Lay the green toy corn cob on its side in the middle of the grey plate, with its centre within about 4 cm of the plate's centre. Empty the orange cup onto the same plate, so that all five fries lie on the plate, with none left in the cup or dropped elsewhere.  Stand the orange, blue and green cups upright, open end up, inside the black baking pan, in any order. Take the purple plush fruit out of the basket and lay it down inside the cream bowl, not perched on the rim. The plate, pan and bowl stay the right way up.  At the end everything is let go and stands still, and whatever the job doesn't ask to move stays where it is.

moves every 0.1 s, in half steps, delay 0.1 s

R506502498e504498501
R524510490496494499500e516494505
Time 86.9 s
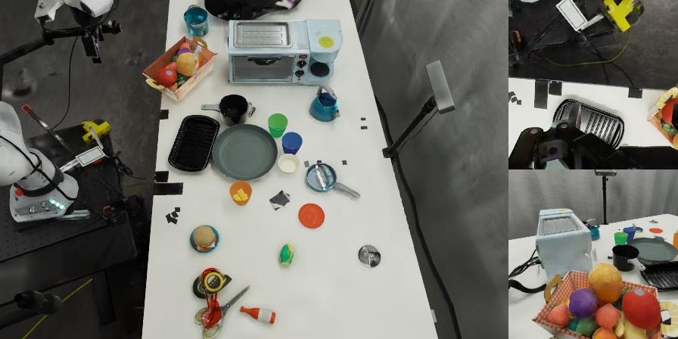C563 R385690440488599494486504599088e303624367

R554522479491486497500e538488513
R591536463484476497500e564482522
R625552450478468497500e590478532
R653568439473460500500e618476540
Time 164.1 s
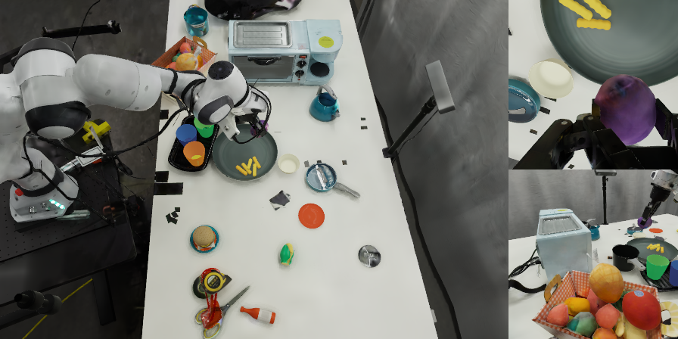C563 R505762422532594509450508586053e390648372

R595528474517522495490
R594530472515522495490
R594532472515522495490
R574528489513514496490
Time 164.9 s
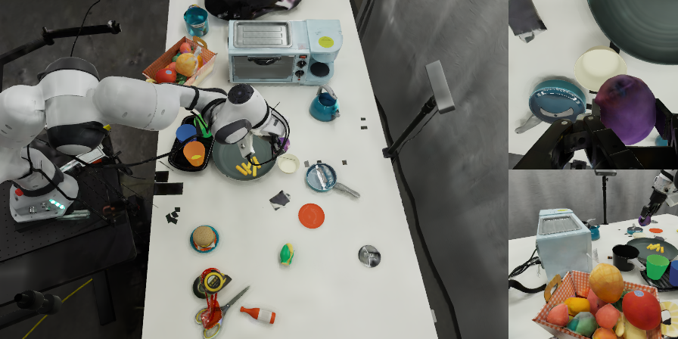C563 R523766409538592509468503595053e398659369

R544532505508502499490
R538532507506500500490
R536532507
R533532506
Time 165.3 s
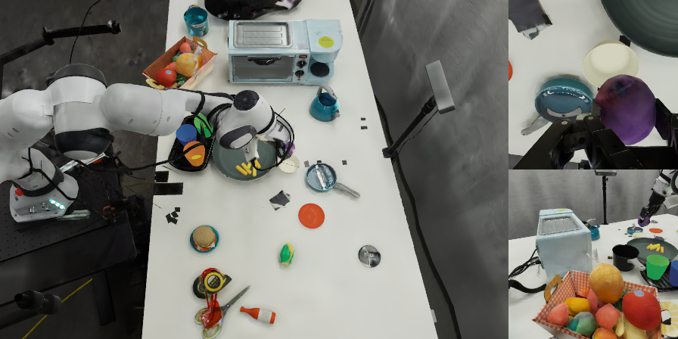C563 R527769406539592510471502596053e400663368

R532530507
R530530507
R529528505
R527528506
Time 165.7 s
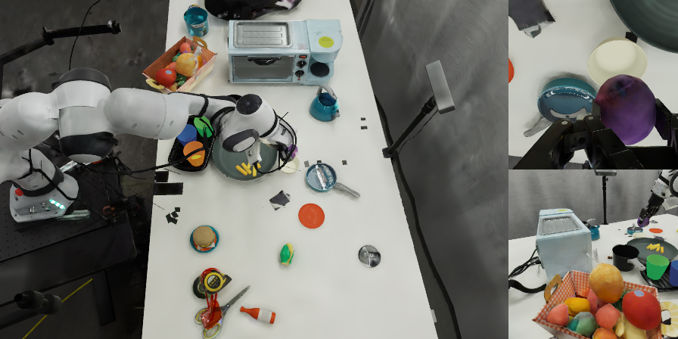C563 R529771405539591510472501596053e401666368

R523526507
R518522509
R514520512503496503490
R512518513503496503490
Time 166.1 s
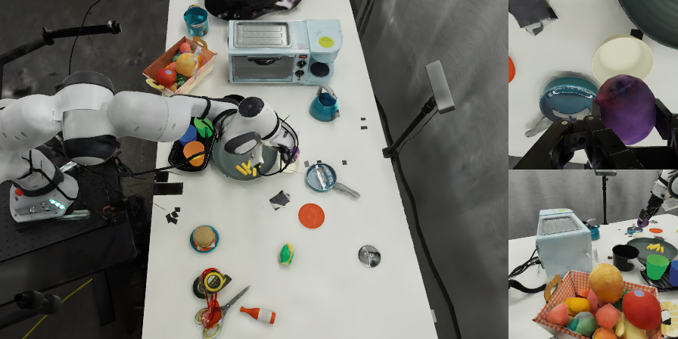C563 R531772404540591510473501596052e402668368

R512518513503496503490
R511518513503494503490
R511516513503494501490
R509510514
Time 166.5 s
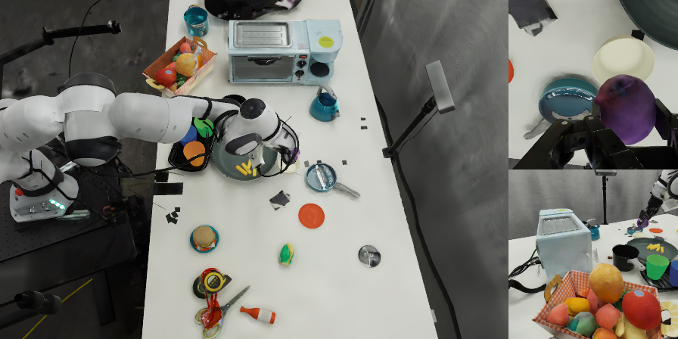C563 R531774404539591511472501596052e403669368

R507502510
R504496505
R503494501
R500494500
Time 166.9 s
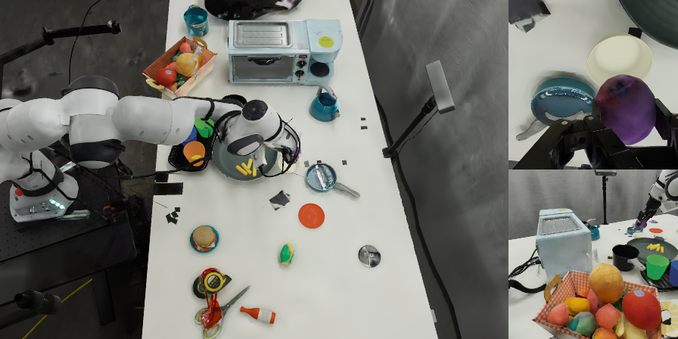C563 R533775406539591513470500595052e404672368

R497498499
R496500499
R496500499
R496500499
R496500499
R496500499
R496500499
R496500499
R496500499
R496500499
R497498499
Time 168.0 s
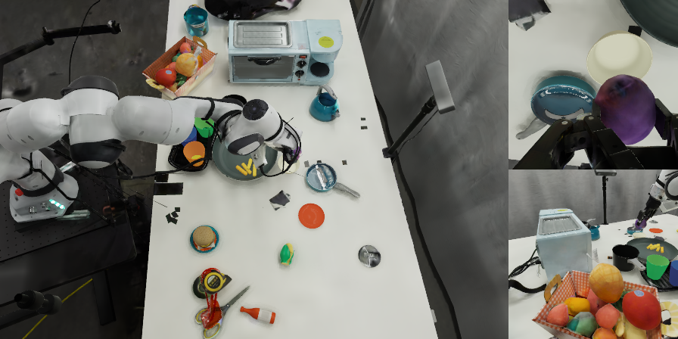C563 R533775406539591513470500595052e404672368

R497498499
R499496498
R499496498
R497518499
R495538497
R495554497
R501558497
R509556501
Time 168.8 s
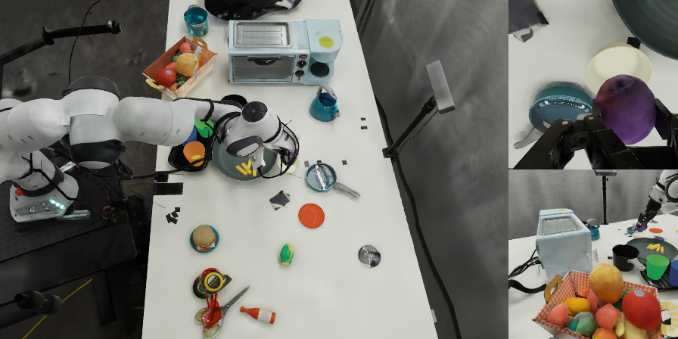C563 R530778406537592512470499595052e404672368

R513542502
R516534503
R520528504
R520526504498502494490
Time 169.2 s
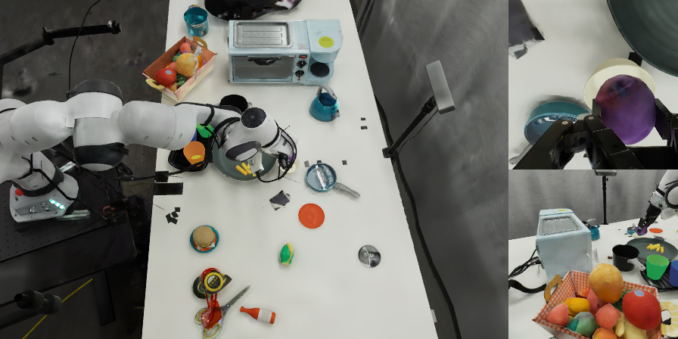C563 R529784405536592513470499595052e405675368

R522528503498502494490
R524528503500502494490
R526528502500502494490
R526526502500502494490
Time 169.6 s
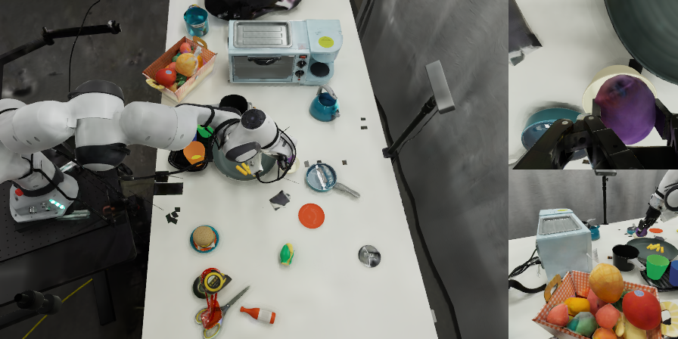C563 R529787405535593512470499595052e406676368

R526520502499502492490
R526516502499502492490
R526512502499502492490
R524510503500502494490
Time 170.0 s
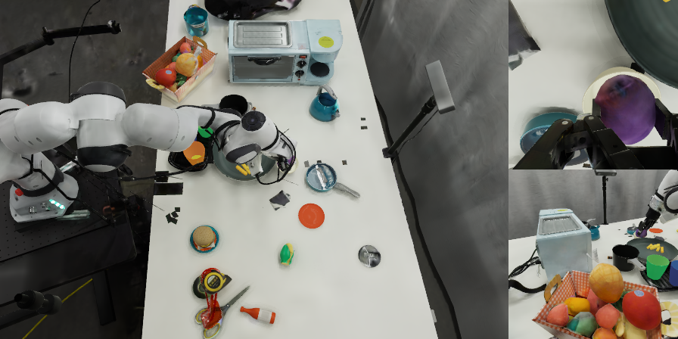C563 R529789405535593512470499595052e406677368

R524508503500502494490
R524510503500502494490
R521510502500502494490
R515510501
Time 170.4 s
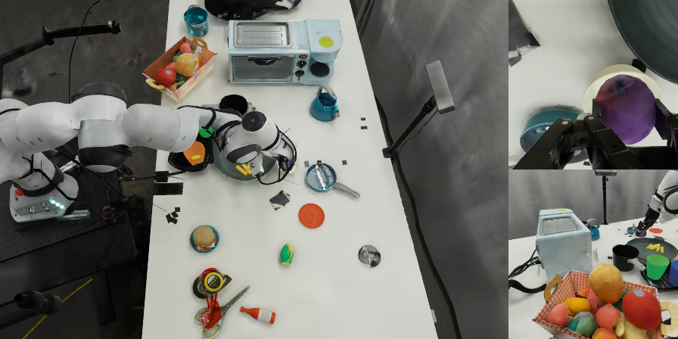C563 R530789406537592512470499595052e406679369

R509506501
R504500499
R501496497
R499494498
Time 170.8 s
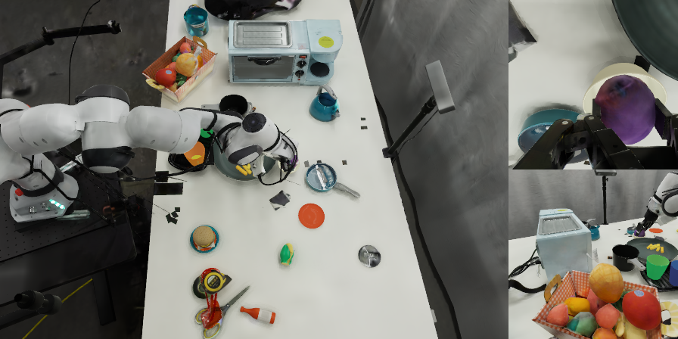C563 R532790406539591512471500596052e407681369

R497496499
R496498499
R496498499
R496498499
R496498499
R496498499
R496500499
R496498499
R496498499
R496500499
R496500499
R496500499
R496500499
R496500499500500500526
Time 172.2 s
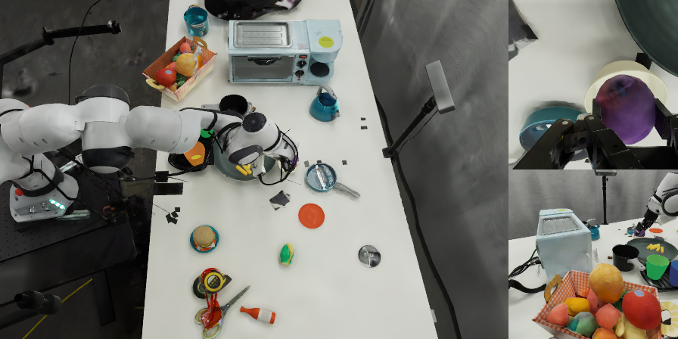C563 R532790406539591512471500596052e407681369

R496498499500500500526
R496498499500500500526
R497498499500500500520
R497498499500500500511
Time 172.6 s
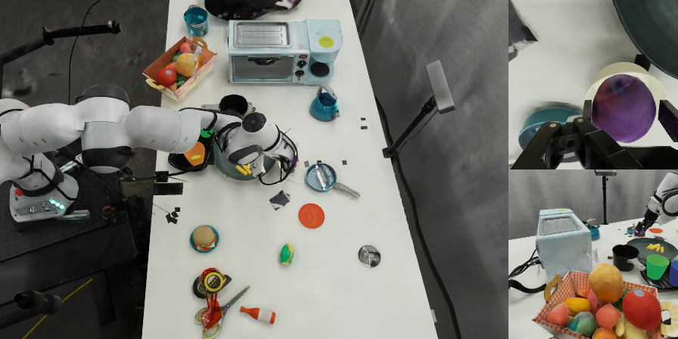C563 R532790406539591512471500596071e407681369

hold
hold
hold
hold
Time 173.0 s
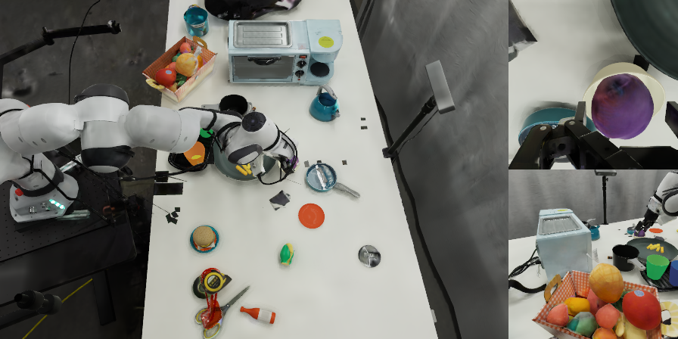C563 R532790406538592512471500596078e407680369

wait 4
R497470499
R492442496
R487420492
R480410490499498503500
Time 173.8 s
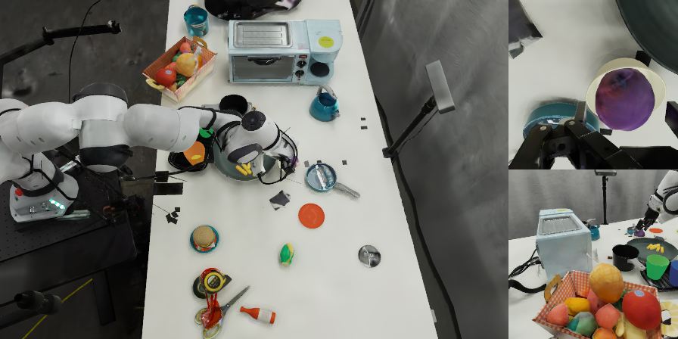C563 R532786405539591512471500596078e406678369

R474422477497492505500
R470438465494486508500
R472462444490478507500
R475482428486470509500
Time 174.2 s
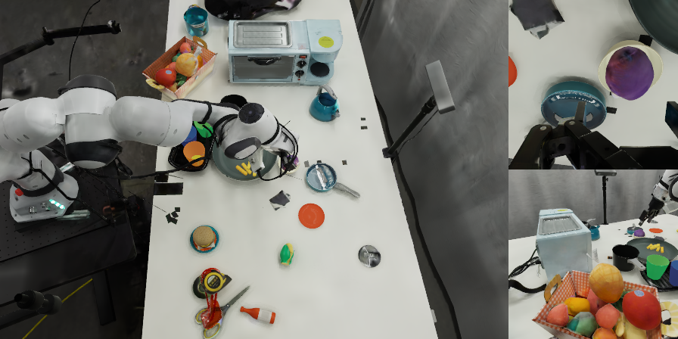C563 R531774401540591510469503595078e403669366

R478494417484466509500
R482500416484464509500
R484498417484462509500
R487496418483462507500
